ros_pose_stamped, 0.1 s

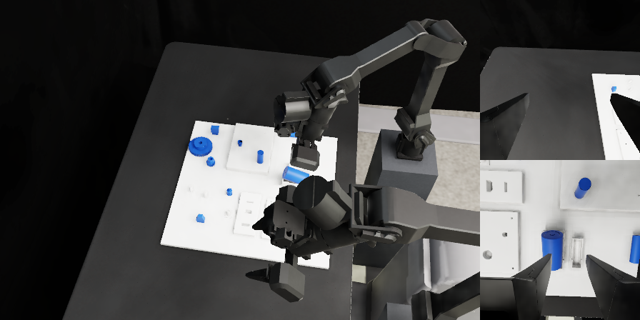R 289 -126 98, 22 -1 -98, -2 -100 1, 36. L 352 249 284, 78 -1 -63, 0 -100 2, 86. Camera 321 694 1096, 8 -61 -79, -99 -13 0
right_pose: {position: {x: 0.2890, y: -0.1265, z: 0.0975}, orientation: {x: 0.994, y: -0.008, z: 0.109, w: 0.004}}
right_gripper: {position: 0.0365}
left_pose: {position: {x: 0.3516, y: 0.2492, z: 0.2840}, orientation: {x: 0.902, y: 0.006, z: 0.432, w: 0.008}}
left_gripper: {position: 0.0860}

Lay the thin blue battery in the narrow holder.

right_pose: {position: {x: 0.2949, y: -0.1511, z: 0.0871}, orientation: {x: 0.994, y: -0.010, z: 0.110, w: 0.003}}
right_gripper: {position: 0.0384}
